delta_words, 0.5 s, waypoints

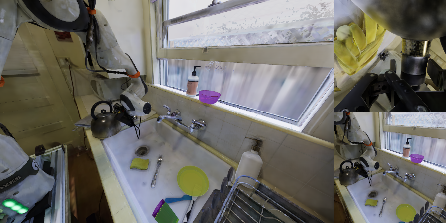R -371 371 730, -77 31 55, -55 -76 -35, 51. Camera 499, 1 46 89, 100 -1 0

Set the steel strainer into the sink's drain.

R up 4 away 4 tipleft 1 close 1
